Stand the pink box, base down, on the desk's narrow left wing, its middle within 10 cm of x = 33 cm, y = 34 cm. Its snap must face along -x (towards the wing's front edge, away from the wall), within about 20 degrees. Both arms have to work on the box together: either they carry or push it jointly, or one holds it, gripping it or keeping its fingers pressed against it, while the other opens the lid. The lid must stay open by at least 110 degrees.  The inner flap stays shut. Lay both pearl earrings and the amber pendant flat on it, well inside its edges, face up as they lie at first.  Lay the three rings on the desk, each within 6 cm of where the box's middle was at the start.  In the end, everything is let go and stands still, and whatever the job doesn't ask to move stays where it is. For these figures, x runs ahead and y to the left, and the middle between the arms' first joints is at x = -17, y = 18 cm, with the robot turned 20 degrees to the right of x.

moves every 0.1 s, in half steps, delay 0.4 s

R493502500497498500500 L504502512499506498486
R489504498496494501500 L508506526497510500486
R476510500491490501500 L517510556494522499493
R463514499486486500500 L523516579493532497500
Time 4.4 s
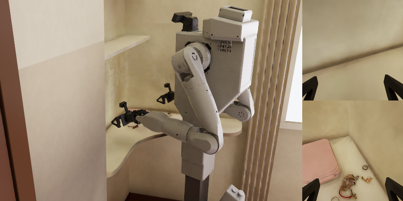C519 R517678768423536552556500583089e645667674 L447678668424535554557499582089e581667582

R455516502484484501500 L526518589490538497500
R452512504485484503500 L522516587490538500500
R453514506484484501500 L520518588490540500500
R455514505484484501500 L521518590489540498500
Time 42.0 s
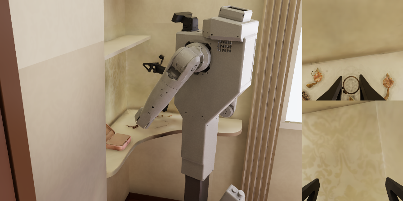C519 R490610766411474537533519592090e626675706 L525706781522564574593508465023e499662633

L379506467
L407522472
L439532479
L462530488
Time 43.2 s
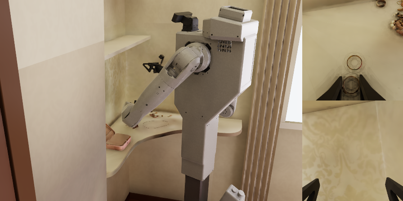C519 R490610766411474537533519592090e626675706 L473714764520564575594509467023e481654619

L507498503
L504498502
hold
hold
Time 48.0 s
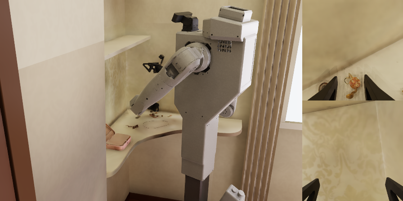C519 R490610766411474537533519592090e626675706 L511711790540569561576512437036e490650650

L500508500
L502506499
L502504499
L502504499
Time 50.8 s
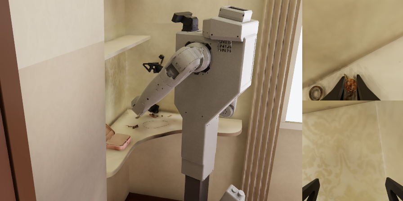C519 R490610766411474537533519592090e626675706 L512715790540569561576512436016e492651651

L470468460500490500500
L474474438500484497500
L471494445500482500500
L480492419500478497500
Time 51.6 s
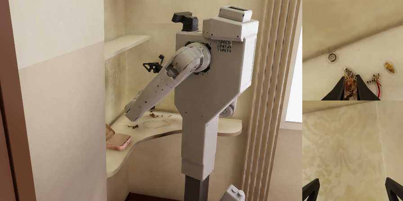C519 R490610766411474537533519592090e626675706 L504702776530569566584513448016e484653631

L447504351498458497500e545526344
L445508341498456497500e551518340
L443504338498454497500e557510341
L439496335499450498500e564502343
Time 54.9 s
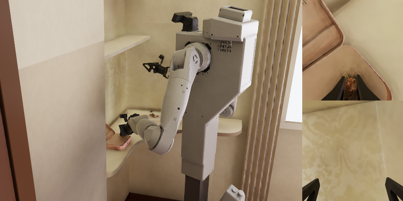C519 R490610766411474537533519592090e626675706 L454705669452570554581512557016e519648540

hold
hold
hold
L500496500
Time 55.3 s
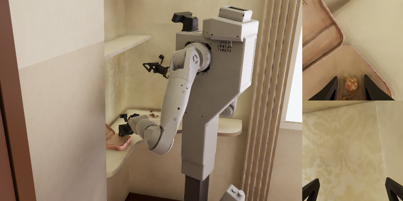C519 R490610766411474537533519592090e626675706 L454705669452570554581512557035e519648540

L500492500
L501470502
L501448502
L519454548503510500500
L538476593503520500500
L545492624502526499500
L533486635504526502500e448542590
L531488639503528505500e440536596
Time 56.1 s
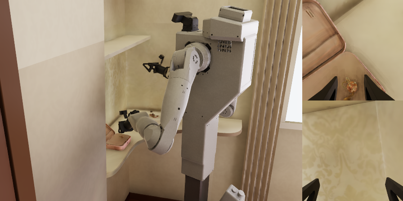C519 R490610766411474537533519592090e626675706 L453699670452569554581511557036e518648540

L537492647502530503500e438534607
L544494657502532503500e440536620
L549492671504534502500e440534634
L554490679506536501500e440528644
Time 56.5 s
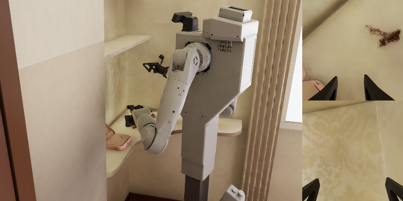C519 R490610766411474537533519592090e626675706 L464697690462569562589509544036e513654551

L554490682504538502500e438522653
L553490685504538502500e439514660
L556490688504538502500e442506668
L558488691505540504500e446498674
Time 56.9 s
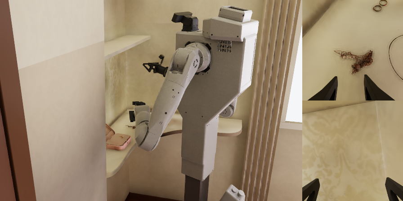C519 R490610766411474537533519592090e626675706 L472698713475568568596509526036e503660569

L558488694505540504500e452490680
L558486694505538504500e459482682
L558486691505538504500e467474684
L556488681504536502500e477466680
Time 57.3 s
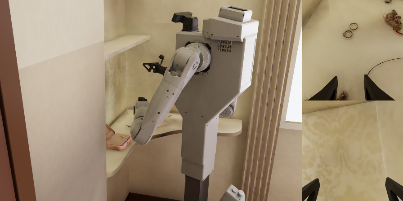C519 R490610766411474537533519592090e626675706 L481699738488568573599509508036e496662590

L553490670504534502500e488462672
L539496636502524503500e503468637
L528502603502514503500e514478605
L522512570501506502500
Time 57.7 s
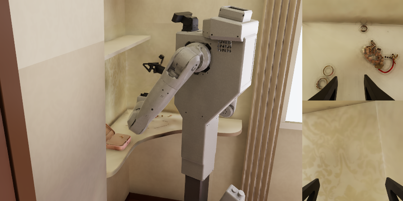C519 R490610766411474537533519592090e626675706 L491699766504566575599509487036e490660616

L520526549500504500500
L510542525
L501540512
L498536501
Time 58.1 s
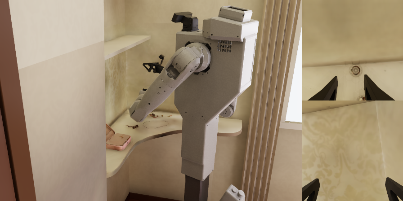C519 R490610766411474537533519592090e626675706 L499698790514564575596511473036e491655640

L499534498
L498528497
L503524498
L506514498
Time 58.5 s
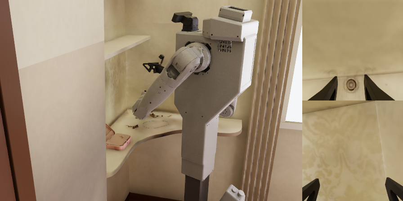C519 R490610766411474537533519592090e626675706 L501704795515565575595511471036e494654646

L503508498
L502506496
L502506496
L502506496
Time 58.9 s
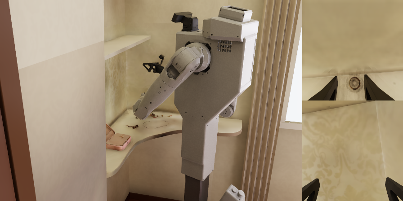C519 R490610766411474537533519592090e626675706 L500708795515565575595511472036e495655647

L502506496
L500504497
hold
hold
hold
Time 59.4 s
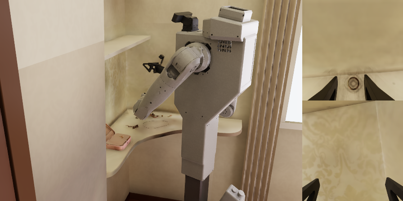C519 R490610766411474537533519592090e626675706 L500709795515565575595511472036e495655647

L500504500
L500508500
L502514499
L502518499
L504518499
L503516500
L501512502
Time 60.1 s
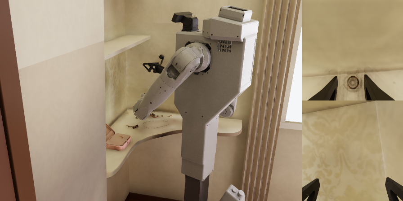C519 R490610766411474537533519592090e626675706 L500710795515565575595511472036e495655647

L500512500
L500508500
L503508500
L503504500
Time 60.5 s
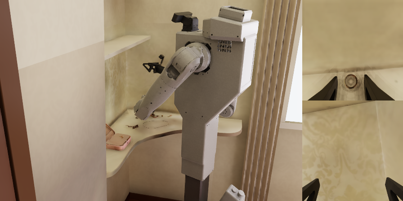C519 R490610766411474537533519592090e626675706 L500713794515565574595511472036e496655647

hold
L502504499
L502504499
L502504499
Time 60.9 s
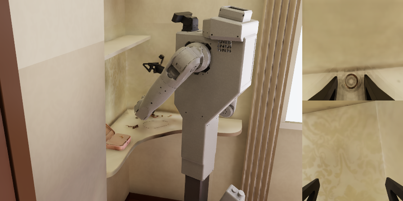C519 R490610766411474537533519592090e626675706 L500714794515565575595511472036e497656648

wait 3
L502502499500500500495
L502500499500500500495
L500500500500500500490
L497500500500500500490
L497500500500500500490
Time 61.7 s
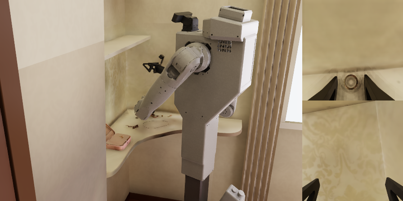C519 R490610766411474537533519592090e626675706 L500714795515565575595511472035e497656648

L493498500501500502490
L493498500501498502491
L497498500500500500492
L501498502500500500495
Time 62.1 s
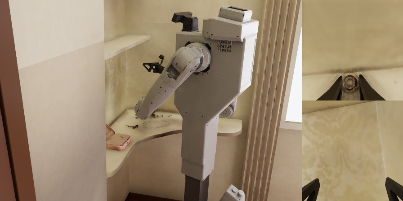C519 R490610766411474537533519592090e626675706 L501715795516564575595510471021e497656648

L501498502500500500495
L500488500500500500505
L497480500
L474458467
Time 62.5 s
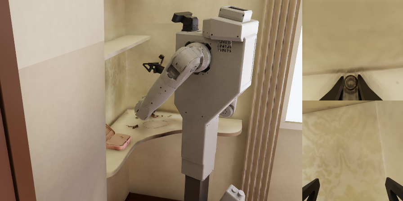C519 R490610766411474537533519592090e626675706 L501715795515564575595511472019e497656648

L451436437
L418454404
L403486389
L432504420
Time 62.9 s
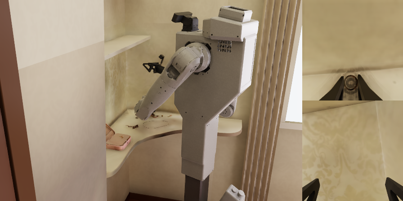C519 R490610766411474537533519592090e626675706 L502713794515565574595511471019e496656645

L442508421
L443504408e480500412
L448510415e486502417
L441536422
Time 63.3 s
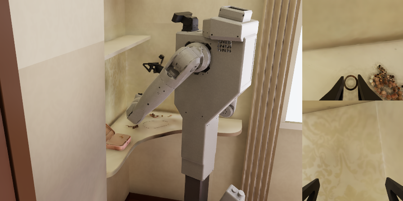C519 R490610766411474537533519592090e626675706 L490704781515564575595512471019e486655632

L461546444
L479538463
L496524488
L503516498
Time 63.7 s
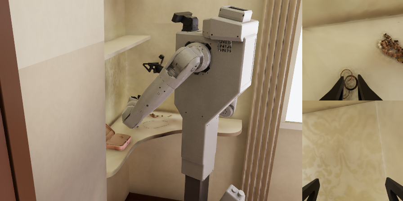C519 R490610766411474537533519592090e626675706 L477706763515564575595511471019e482655616

L504510502
L504508502
L504502502
L504500502
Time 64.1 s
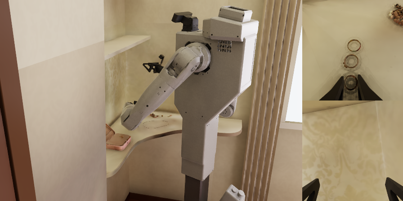C519 R490610766411474537533519592090e626675706 L472713756514565574595511472019e481654610

hold
L502498503
hold
L503500500502500499514
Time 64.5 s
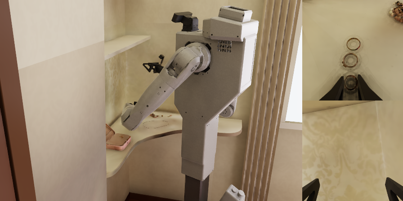C519 R490610766411474537533519592090e626675706 L472714756514565575595511472019e481655611

L500500500500500500509
L500500500500500500505
hold
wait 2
L500494500
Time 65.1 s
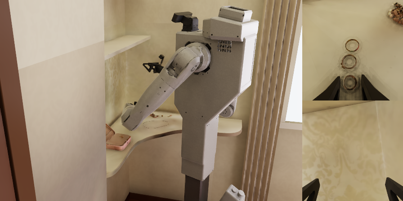C519 R490610766411474537533519592090e626675706 L472714756515564575595511472028e482655611

L500490500
L501466502
L504444502
L550440519500494500500
L587448534498486501500
L630458546500484500500
L669470550501488494500
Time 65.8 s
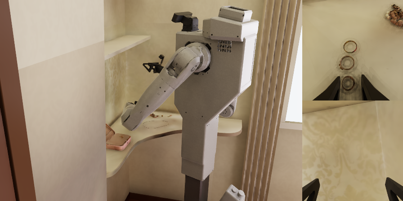C519 R490610766411474537533519592090e626675706 L474712756515565574595511471028e482655611

L666478550501486494500
L651478548499482496500
L620488538500490497500
L594496530
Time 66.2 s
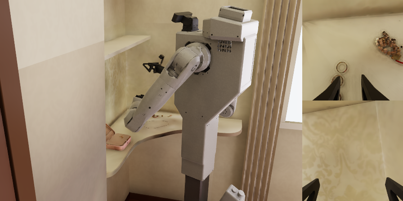C519 R490610766411474537533519592090e626675706 L486702762504566575597514483028e488659613

L564512521
L537524518498496501500
L527532511
L519536503
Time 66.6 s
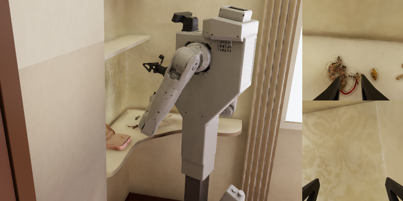C519 R490610766411474537533519592090e626675706 L515699771500567575599511491028e506668622

L513534501
L502534499
L500524500
L502518499
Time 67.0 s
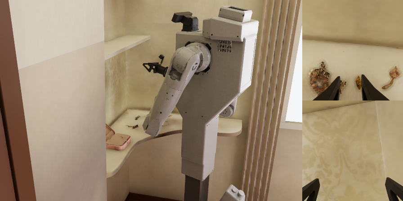C519 R490610766411474537533519592090e626675706 L521703774498567574599512492028e511669625

L504510499
L502504499e490496500
Le490496500
hold
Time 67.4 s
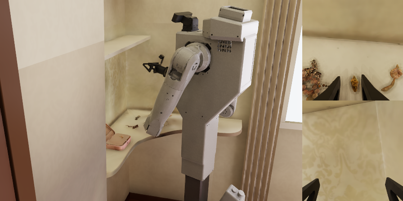C519 R490610766411474537533519592090e626675706 L521708774498567574599512492028e512670625

L492494503
L494496502
hold
hold
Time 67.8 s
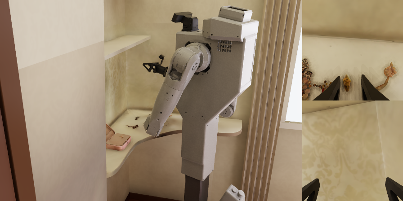C519 R490610766411474537533519592090e626675706 L524710773499567574599511491028e512670625

hold
hold
hold
hold
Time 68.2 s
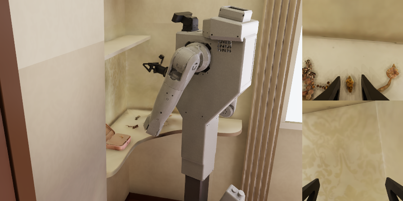C519 R490610766411474537533519592090e626675706 L523710774499567574599511491028e512670625

L501504502
L501510502
L501516502
L503522500
L503520500
L504518499
L504514499
L504510499
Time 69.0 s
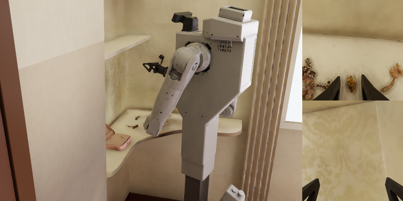C519 R490610766411474537533519592090e626675706 L522712774499567574599511492028e512670625

L504508499
L504506499
L506506498
L505506497
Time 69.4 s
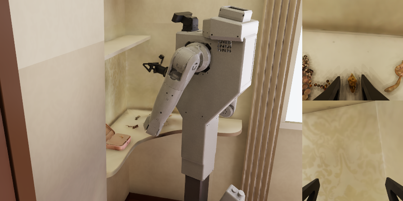C519 R490610766411474537533519592090e626675706 L521715774498567574599511492028e512670625

L506506498
L504506499
L502504499
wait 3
L502502499502500499495
L500502500502500499495
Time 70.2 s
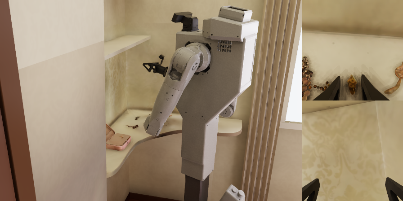C519 R490610766411474537533519592090e626675706 L522715774498566575599512492028e512670625

L500502500500500500490
L500500500500498500490
L499500498500498500490
L502502499500500500493
L500500500500500500494
L502500499500500500495
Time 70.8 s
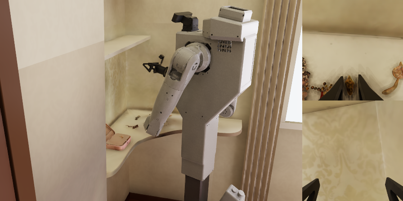C519 R490610766411474537533519592090e626675706 L522715774499566575599511492017e512670625

hold
hold
L503500500500500500505
hold
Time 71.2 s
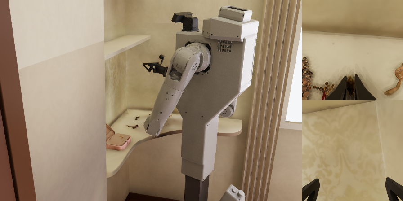C519 R490610766411474537533519592090e626675706 L522715774498566575599512493011e513670625

hold
hold
L500490500
L499480498
L479450470500498500500
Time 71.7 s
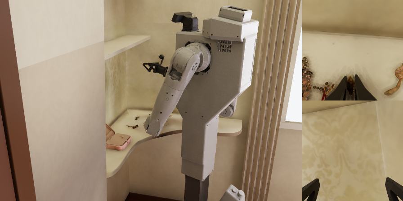C519 R490610766411474537533519592090e626675706 L522715774498566575599512493011e513670625

L461420444503494500500
L431432412503486500500
L416466390501480502500
L422492379500480500500
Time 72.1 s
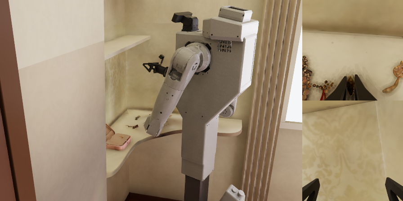C519 R490610766411474537533519592090e626675706 L522713773498567574599512492011e512670624

L430502376497480500500
L427498378498480501500
L425490382501480502500e489476386
L426490383500480500500e485470388
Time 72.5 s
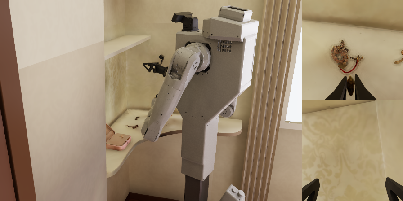C519 R490610766411474537533519592090e626675706 L509701757490565575599512502011e509670608

L422492381500480500500
L421490380501480502500
L428492380501482502500
L429494381500482500500
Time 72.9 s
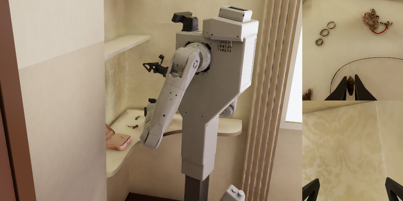C519 R490610766411474537533519592090e626675706 L495701733480567572598511516011e509667585

L426492381498480501500
L428490382498480501500
L430490383500480500500
L432494382500480500500
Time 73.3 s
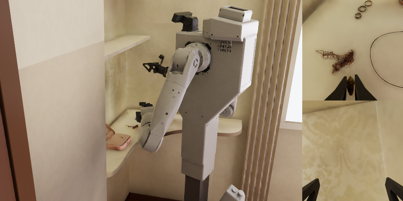C519 R490610766411474537533519592090e626675706 L480699710471566569595511530011e508660565

L429494381498480501500
L432496382498482501500
L430496383498482501500
L445514404498486501500e508446448
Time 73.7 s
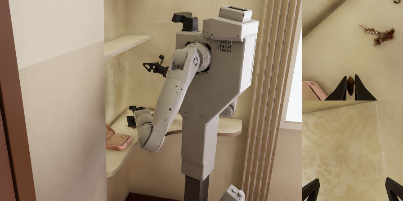C519 R490610766411474537533519592090e626675706 L464698687461566564589511544011e509649547

L459530424498492501500e510466466
L476538451
L486538466
L485520486
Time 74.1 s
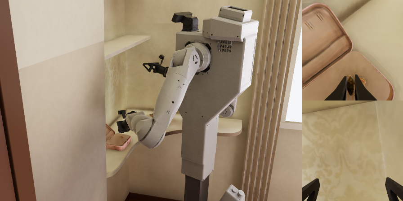C519 R490610766411474537533519592090e626675706 L451696667453566558583511554011e509637533

L488510496
L492502506
L495500506
L493496505
